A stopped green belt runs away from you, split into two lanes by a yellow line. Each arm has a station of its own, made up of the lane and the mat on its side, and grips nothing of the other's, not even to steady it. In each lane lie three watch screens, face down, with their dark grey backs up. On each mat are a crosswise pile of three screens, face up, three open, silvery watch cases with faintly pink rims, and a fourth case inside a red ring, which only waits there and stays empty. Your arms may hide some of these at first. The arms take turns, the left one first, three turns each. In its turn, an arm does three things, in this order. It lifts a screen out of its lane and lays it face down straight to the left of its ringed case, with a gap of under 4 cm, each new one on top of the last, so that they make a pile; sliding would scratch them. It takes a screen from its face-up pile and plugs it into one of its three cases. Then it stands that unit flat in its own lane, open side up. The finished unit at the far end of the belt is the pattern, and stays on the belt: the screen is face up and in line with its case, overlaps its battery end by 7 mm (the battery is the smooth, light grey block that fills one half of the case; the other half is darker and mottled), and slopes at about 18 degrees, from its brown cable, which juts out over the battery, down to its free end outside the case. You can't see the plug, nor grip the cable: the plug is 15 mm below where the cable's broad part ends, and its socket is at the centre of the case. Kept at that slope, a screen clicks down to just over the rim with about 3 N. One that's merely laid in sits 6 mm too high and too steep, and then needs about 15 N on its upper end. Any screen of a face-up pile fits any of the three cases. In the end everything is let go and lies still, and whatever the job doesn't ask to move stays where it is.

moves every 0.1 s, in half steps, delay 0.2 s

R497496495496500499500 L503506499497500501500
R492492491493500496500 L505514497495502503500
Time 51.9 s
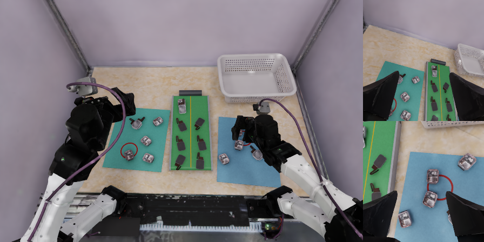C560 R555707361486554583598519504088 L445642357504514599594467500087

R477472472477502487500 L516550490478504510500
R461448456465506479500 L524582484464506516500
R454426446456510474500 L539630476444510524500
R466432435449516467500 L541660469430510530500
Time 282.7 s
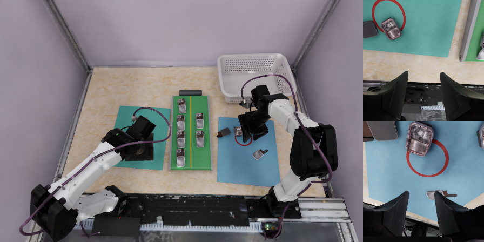C560 R565726357483598508597515519047 L454712333501593537600499499055

R554502462487630488500
R555508458487628490500
R545520462488608490500
R536530465488590492500
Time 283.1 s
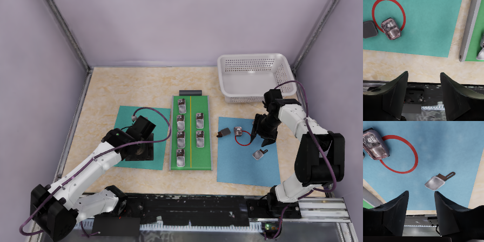C560 R575727352495600508587509452047 L454712333501593537600499499055

R520534477494558494500
R510538488498538493500
R506538495502520494500
R506538500504514495500
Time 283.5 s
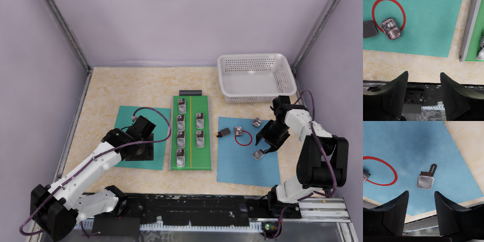C560 R579730348499600502567503426047 L454712333501593537600499499055

R506534502504508495500
R506532502504506495500
R506524500502506494500
R504520499501506496500
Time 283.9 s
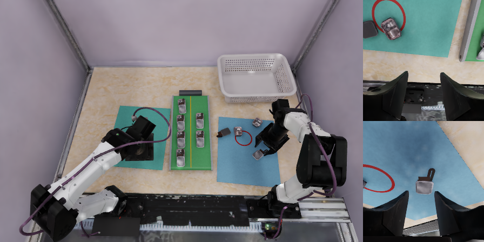C560 R580734347499600503564502423047 L454712333501593537600499499055

R505516497501506496500
R505514497501504496500
R504512495
R504512493
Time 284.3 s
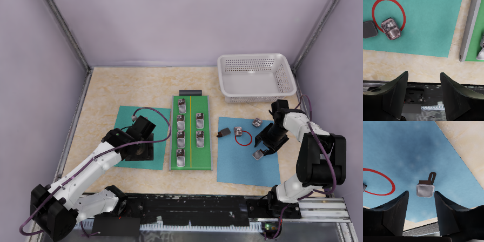C560 R580735348499600503563503423047 L454712333501593537600499499055

R504510495
R503506499
R503500503
hold
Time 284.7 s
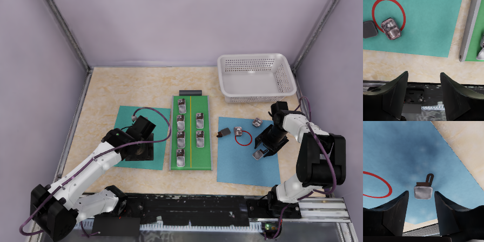C560 R580737347501600503562502422047 L454712333501593537600499499055

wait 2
R499502497497500501500
R497506497496502501500
R498512493493502502500
R497516491489502501500
R497516491491500501500
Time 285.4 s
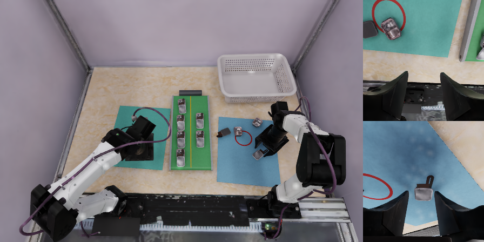C560 R580737347501600503562502421047 L454712333501593537600499499055

R498512493493500502500
R497506495
R497504497
R497504497
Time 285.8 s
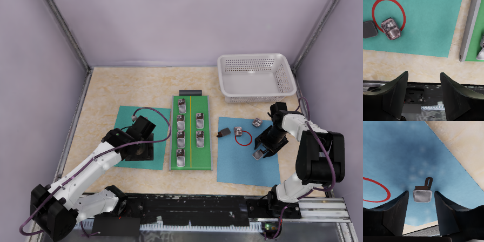C560 R580739346501600501561500421047 L454712333501593537600499499055

R497504497
R499504497
R499504497
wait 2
R498502499498500499471
R498502499498500499471
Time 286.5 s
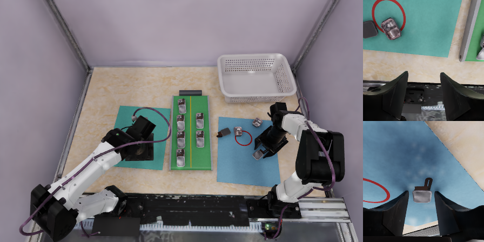C560 R580739346501600500561499421047 L454712333501593537600499499055

R498502499500500500478
R497502501500498500486
R498490499500498500486
R498480499500500500486
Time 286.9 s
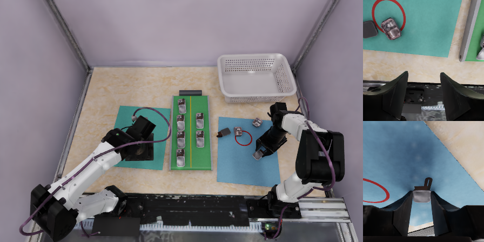C560 R580739346501600500561499421033 L454712333501593537600499499055

R497454501
R499430502
R498408512503498499490
R498398520508496496490
R498412554516490488490
R498432581521486479490
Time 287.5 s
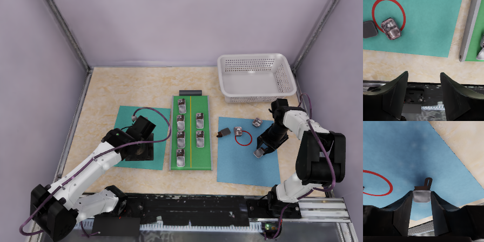C560 R580733348501600499561498421033 L454712333501593537600499499055

R497454623530480470490
R499472652535476463490
R504492648535478463490
R508496641536480465490
